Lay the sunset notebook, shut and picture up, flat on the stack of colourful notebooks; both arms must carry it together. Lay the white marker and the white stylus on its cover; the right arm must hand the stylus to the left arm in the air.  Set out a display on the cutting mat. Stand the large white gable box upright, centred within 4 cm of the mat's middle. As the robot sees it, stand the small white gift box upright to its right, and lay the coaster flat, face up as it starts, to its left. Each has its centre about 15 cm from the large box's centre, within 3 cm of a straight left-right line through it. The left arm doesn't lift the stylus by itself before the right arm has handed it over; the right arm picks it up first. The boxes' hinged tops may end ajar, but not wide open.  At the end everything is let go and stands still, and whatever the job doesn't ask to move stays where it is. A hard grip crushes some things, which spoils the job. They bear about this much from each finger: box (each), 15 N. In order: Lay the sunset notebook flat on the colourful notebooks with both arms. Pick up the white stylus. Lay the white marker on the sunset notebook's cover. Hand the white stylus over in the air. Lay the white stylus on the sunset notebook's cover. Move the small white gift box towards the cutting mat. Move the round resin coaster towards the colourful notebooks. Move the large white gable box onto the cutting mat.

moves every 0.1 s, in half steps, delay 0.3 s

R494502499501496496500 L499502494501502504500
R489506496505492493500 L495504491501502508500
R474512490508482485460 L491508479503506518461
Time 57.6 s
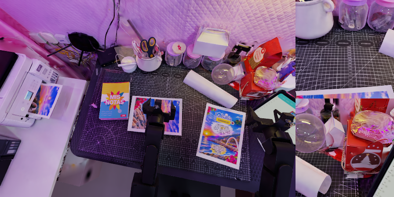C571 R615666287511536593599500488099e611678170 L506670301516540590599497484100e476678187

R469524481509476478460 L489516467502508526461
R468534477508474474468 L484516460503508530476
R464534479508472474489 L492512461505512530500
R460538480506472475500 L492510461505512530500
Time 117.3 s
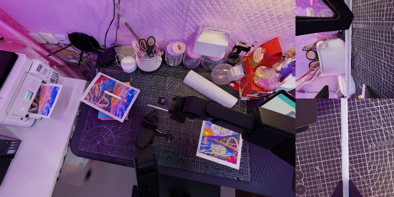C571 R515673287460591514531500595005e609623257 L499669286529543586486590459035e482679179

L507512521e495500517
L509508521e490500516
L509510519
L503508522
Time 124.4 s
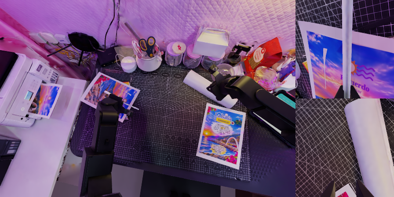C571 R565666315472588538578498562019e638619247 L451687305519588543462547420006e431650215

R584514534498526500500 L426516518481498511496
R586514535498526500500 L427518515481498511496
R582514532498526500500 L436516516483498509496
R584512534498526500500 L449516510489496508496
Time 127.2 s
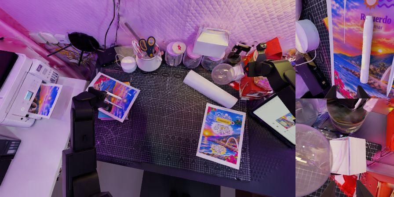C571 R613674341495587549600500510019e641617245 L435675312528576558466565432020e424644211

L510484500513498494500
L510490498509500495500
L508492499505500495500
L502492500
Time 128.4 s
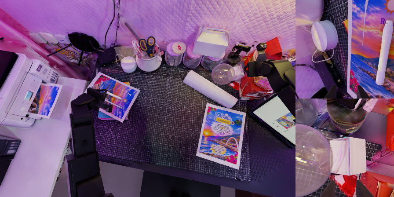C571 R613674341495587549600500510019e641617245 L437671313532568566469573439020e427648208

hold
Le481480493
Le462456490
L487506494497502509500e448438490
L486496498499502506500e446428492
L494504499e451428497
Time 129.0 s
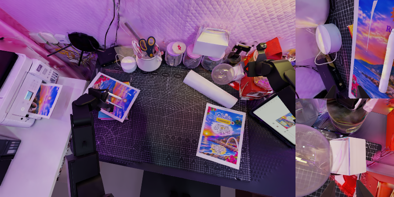C571 R613674341495587549600500510019e641617245 L439672313534566567473575439020e425646207

L495514495e451422497
L489510496e457426499
L485506496
L496500501
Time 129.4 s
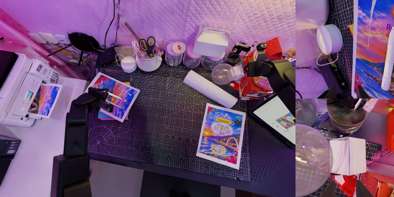C571 R613674341495587549600500510019e641617245 L439670313535566566470575441020e418637207

hold
hold
hold
hold
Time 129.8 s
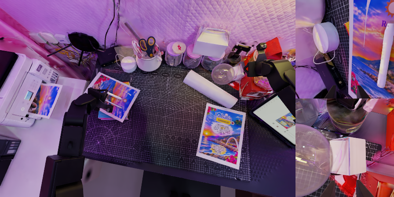C571 R613674341495587549600500510019e641617245 L438671313533567566469574440020e415631207

hold
hold
hold
hold
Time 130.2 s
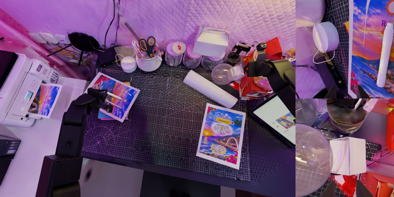C571 R613674341495587549600500510019e641617245 L438671313533567566470574440020e414629207

hold
hold
R501508506 L509498505505500495500
R502514510 L517496507509498493500
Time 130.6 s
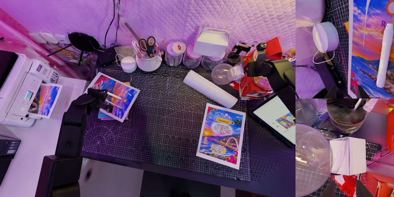C571 R613674341495587549600500510019e641617246 L438671313533567566470574440020e414630206

R505528519 L535496515516496483540
R506538525500502498500 L557488526524498474540
R510542525 L569492528528498469540
R509542519 L567490528528498469540
R512538514 L565488526528496469530
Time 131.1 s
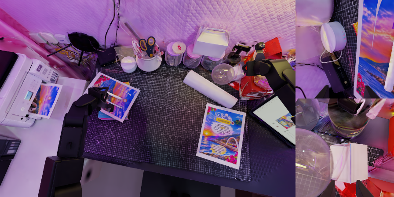C571 R613677345494586551599501511019e637618248 L442669316537557573477582448054e416634206

R512534510 L561488529528496469513
R511524506 L561488531523494468500
R509518503 L559492531519492469500
R508512501 L562482535511490468500
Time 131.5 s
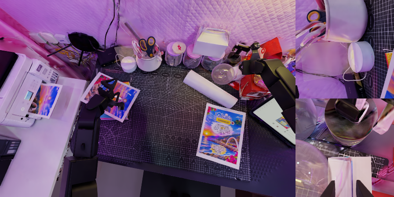C571 R613683349494586550599501510019e631618251 L455668321545534583494594465095e425647205

R506508499 L561486531497488468500
R504506499500500498486 L561484531491486469500
R502506500500500498486 L565478530491486469500
R502506498 L572472531493486469500
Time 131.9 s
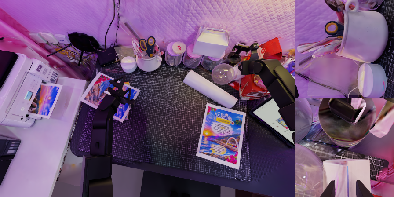C571 R614684349495587550600501509019e629617252 L467670326545522587515594468095e437657208

R502506498 L571472529491486469500
R500502498 L571474529491488467500
R500498498 L569474530491488467500
R500478500 L567476530489486467500
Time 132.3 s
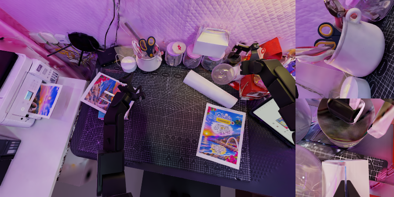C571 R614684349495586550600501509002e629617253 L479671330539525589537584460095e449665212

R498460500 L565478530489486469500
R496434503 L563480529491486469500
R505416503 L559482527491486471500
R511428504 L542488520493490479500
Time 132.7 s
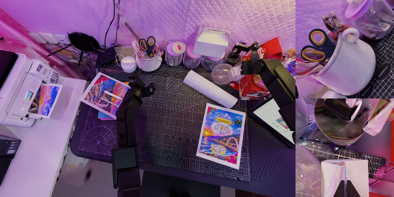C571 R613683349496587548600500508002e630616252 L491670335535527590556570456095e464670218

R504430497 L542488520493492479500
R496430488 L540490522490490477500
R496426490 L546488523492490477500
R496420490506498501500 L557488526490490473500
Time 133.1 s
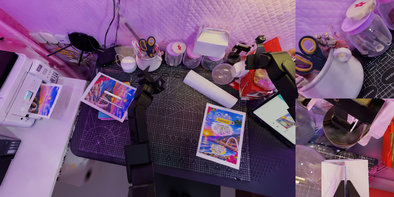C571 R614671349497588548600499508002e634612251 L500670338532529590569558457095e477672221

R494422485 L555492530485486468500
R492444487 L561490539487486466500
R497462492 L562492545487486466500
R503482493 L556498548483486468500e551476543
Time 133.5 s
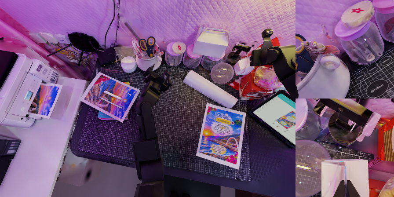C571 R612658346497587548600498508002e638609250 L509670342529533590581542458095e489672225

R510490496 L554498550483486468500e542472546
R512492498 L556504550484490474500
R512492498 L566502545486492472500
R512492498 L551498531491496479500
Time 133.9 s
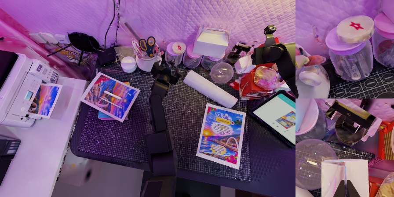C571 R610654346496587550600499510002e640608249 L517671351526537589592519466095e501669232

R512492498 L529498528496496488500e502482528
R510494496 L513500532497494492500e488482530
R502496498 L521498533498500498500
L515488532
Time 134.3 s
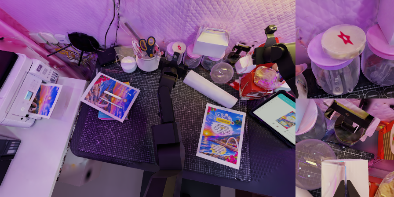C571 R611654345497587550600499509002e641608249 L526672357526540588596502471095e506664239

L512488526501498496500
L509492521
L509492519500498498500e485486523
L504488516e481488519
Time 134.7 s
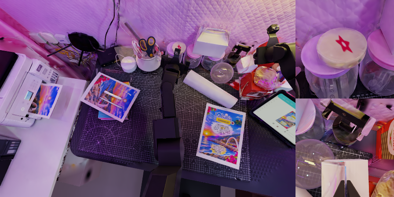C571 R612653345496586550600499509002e641608248 L529673362526541588596501471095e505661243

L503488518
L503488520
L509484519
L504484514
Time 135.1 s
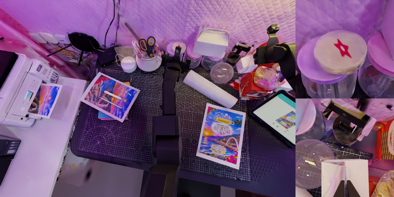C571 R612653345496586550600499509002e641608248 L529674364525542587596500472095e503660246

L501486508
L499486506
L499486506
L499486506
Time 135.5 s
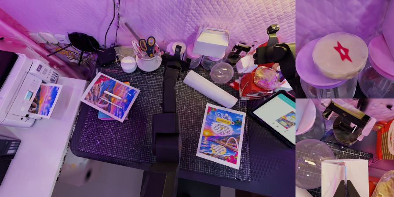C571 R612653345496586550600499509002e641608248 L530674365526542587596499472095e503658247

L499486506
L501488506
L500494502
hold
hold
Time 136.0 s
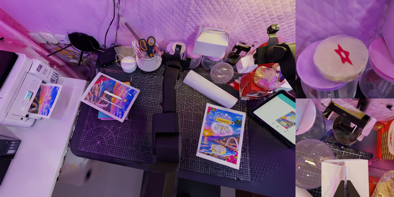C571 R612653345496586550600499509002e641608248 L530672366526541588596499472095e503658248

hold
R493500495 L500502502500498500500
R486500488 L501504504500496500500
R463496473 L506508511498492500500
R449498459500500500500 L509512517498490500500
R447506460 L514510514498494498500e499484518
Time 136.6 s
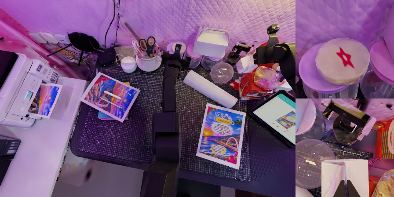C571 R611652345496586550600499508002e642608248 L529672367524540588596500474095e503657249

R443510456500496498500 L516514510498494498500e498486516
R444506454 L518518509498496502500
R443506456500498498500 L508516511498494500500
R440520455 L511508506
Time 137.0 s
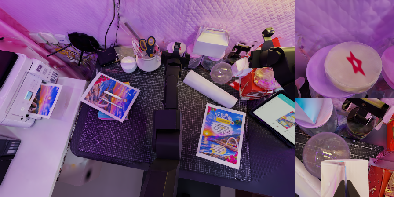C571 R602650338497586551600500505002e643610247 L530673370518540590598500480095e503655251

R436530453 L510506502
R438536455498496498500 L506506501
R431540458 L507504505
R427540459 L507504509
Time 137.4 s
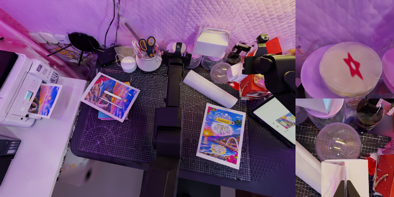C571 R594651330499586551600500502002e642613247 L530675371516540590599500483095e503653253

R431540458498496500500 L507504509e490486516
R432544454 L505508509e486484516
R432542454500498498500 L500512510
R433538458e467520511 L500512510
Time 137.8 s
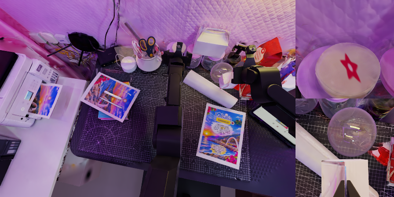C571 R585657323499586551600500502002e639618247 L531675373516540590599499483095e503652255

R426540455498494500500e463520512 L504510510
R432538454 L504510512
R437538457 L502510510
R432542454498496500500 L498512510
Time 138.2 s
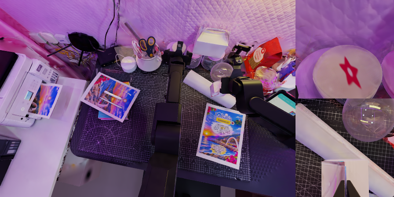C571 R576663315500586551600500499002e634623248 L532676375516540590598500482095e502649258

R432540454 L500512510
R432536456500496500500 L500512510
R432538456 L500510510
R434540455500498498500 L500512510
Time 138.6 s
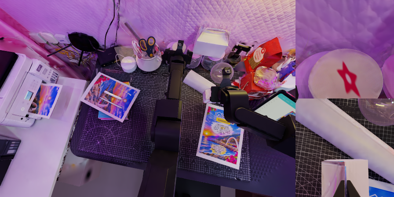C571 R566669308501586551600500498002e628627249 L532677377516540590598501482095e501645261

R436538455 L499514508
R441536460 L499514504
R455534469 L498514502
R470536478 L498510500
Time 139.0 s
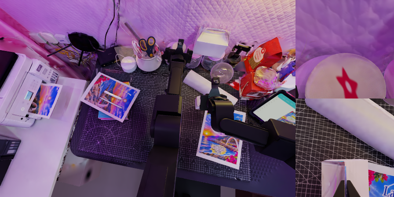C571 R556675301502586551600499497002e620631250 L533678379516539591598501482095e501640264

R479538485 L496506501
R489536492 L496502499
R491532497e485536480 L496502499
R494526499e485532482 Le494496503
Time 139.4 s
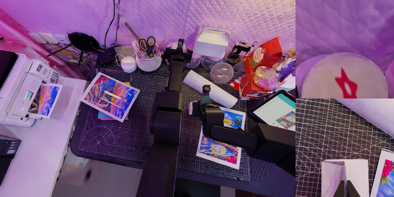C571 R551680296500586551600500499002e616636248 L533679380516540590598501482095e501637266

R491524495 Le495494505
R493516497 L496502501501502508500
R492510499 L498504500
R491504495498502500519 L502504498
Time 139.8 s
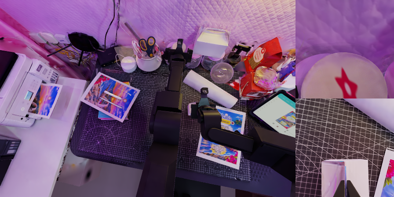C571 R551683296501586552600499500002e615640246 L533679380516540590598500482095e501637267

R491498491498502500519 L502504498
R487482484500500500511
R487470484
R484462488504494499500e498482514
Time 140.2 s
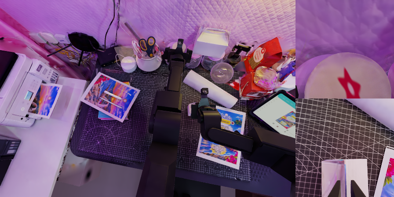C571 R552684296502586550600500497019e615640246 L532679380516541590599500483095e500636267

R491462495506494499500
R493480493
R493482495
R497482496
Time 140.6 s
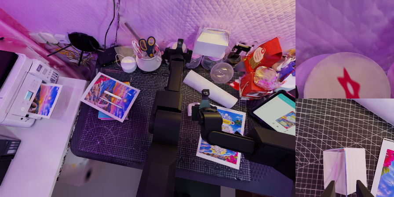C571 R551679292501587550600500497020e615638247 L532679380516541590599500483095e500636267

R498478498
R498480498
R500482498
R500484500
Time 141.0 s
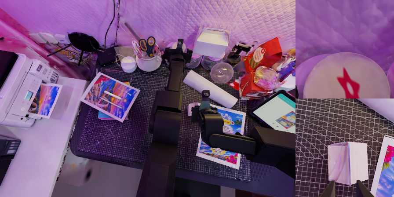C571 R550677290500587549600501498020e615636249 L532679380516541590599500483095e500636267

R500488502e500480512
R503494504e500484510
R503496504
R503496504
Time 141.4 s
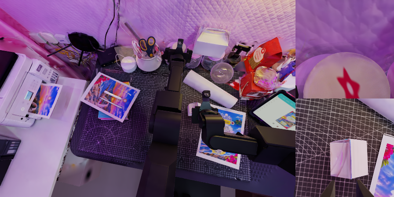C571 R549675289500587550600501498020e615634250 L532679380516541590599500483095e500636267

R503498504
R503498504
R503498504
hold
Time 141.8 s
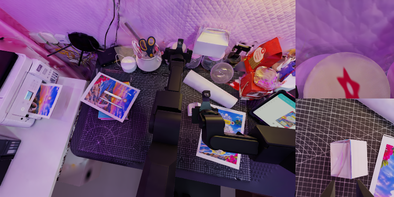C571 R549674289500587550600500499020e614633251 L532679380516541590599500483095e500636267

hold
hold
hold
hold
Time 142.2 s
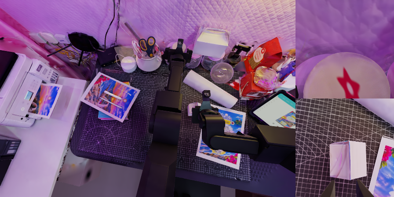C571 R550674290501586550600500499020e615632251 L532679380516541590599500483095e500636267

R505496507502502498500
R508490515504502497500
R516474536511502494506 L500500500500500500460
R524464553517504493506 L500500500500500500460
R526466553517506491500 L500500500500500500475
R530470552515508492500 L500498498500500500480
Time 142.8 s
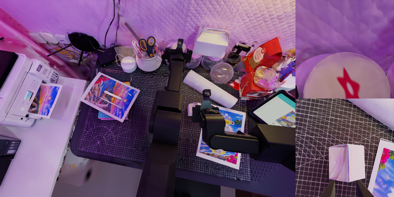C571 R550672292502585553600499499022e615630252 L532679380516541590599500483081e500636267

R529464558519506491500 L499494496500500500480
R531466556517506491500 L501494496500500500480
R533466558515506492500 L504484489
R532460562519506491500 L506476485
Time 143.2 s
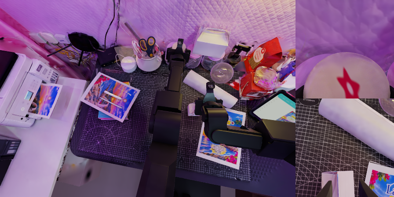C571 R554664302507577563600493497025e616625254 L532679380516541590599500483076e500638266

R531460558517508493500 L508472485
R533462556515508494500 L511466478
R533460560517508491500 L515458469506502499490
R535462557517508491500 L523458468508502499490
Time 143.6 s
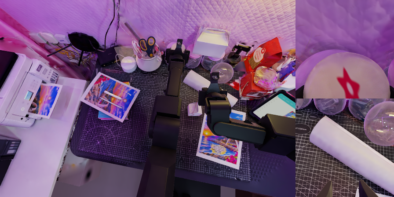C571 R559657312512569572599488495025e617621255 L530678377514543589599500484076e499644261

R536466561517508493500e503508495 L523466454506502499490
R536470565519508493500e501516494 L520466444e495548452
R537488553514510496500 L512468450506502499490e487542457
R532512548507508495500 L507472456507504503490
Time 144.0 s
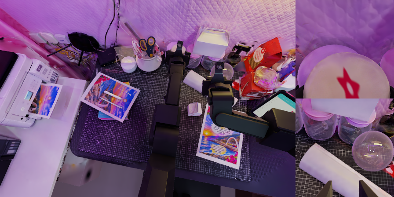C571 R563648323517557580598483492025e618619256 L531674370515543589599500484076e499653254

R529512556511506494500 L492474461
R531516554509508495500 L491474465506498501490
R522520553509508495500 L493486479
R516518554510506496500 L497490492e482502499
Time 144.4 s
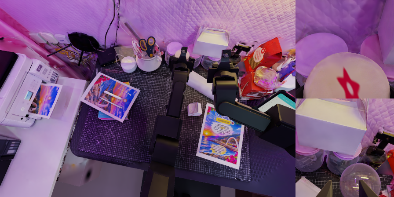C571 R571642336523544587597479485025e618619256 L534671360516542589598499482076e499660246

R519522548506506497500 L500490498e481496507
R514524528502506500500 L496492501
R512526522500506500500 L494492501
R501522522502502500500 L498492500
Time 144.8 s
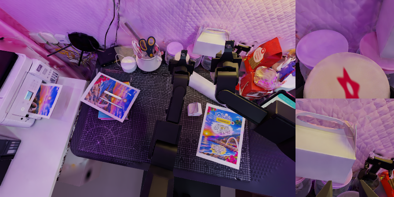C571 R576640347527532591595476481025e616621256 L534671357515542590599500483076e497662243

R501522522502502500500 L498494500
R502524516
R502526512498504502500 Le485496506
R498522510 Le483494507
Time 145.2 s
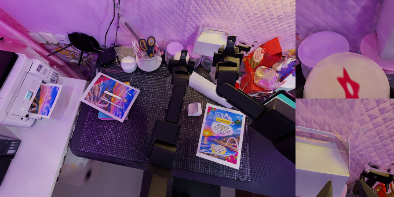C571 R579640353529527592594474478025e614621256 L533670357515541590599500483076e495662244

R495524509498502500500
R495522507 L498496502
R497520507498502502500 L502496502
R495518509500500502500
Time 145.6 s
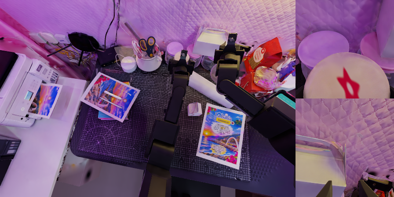C571 R580640356530525592594474476025e612621257 L533670357515542590599500483076e494662244

R492520503 L502496502
R491522497494502503500 L502496502
R489522496494502503500
R487520496
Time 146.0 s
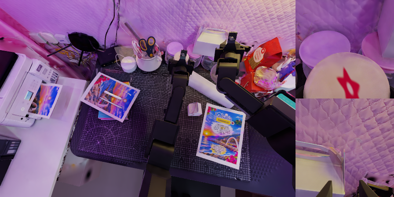C571 R581640358531522592593473475025e611621257 L533670357515541590599501484076e494662244

R488518498
R487518496
R491516495
R495514497
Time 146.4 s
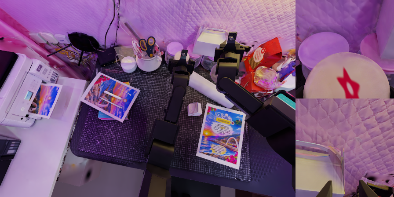C571 R581640358531523592593473475025e611622257 L533670357515541590599500484076e494661245

R500508498
hold
hold
hold
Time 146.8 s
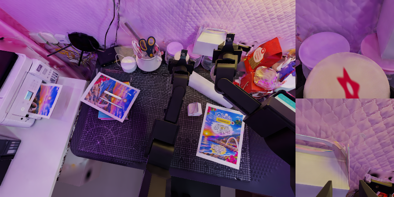C571 R580642357531524592593474476025e610622257 L533670357515541590599500484076e494661245

R505506505 L495502493
R511512508 L489502483
R524520525 L474510462500496500490
R530526538500502502500 L461524441498492500490
R531522532 L463530443498492500490
